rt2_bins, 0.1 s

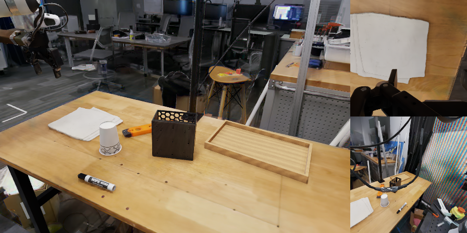R 565 406 205, 14 2 -99, -12 99 1, 87. Camera 64 -370 466, 79 41 -46, 47 -88 2

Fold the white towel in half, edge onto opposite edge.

0 129 129 127 128 128 127 0
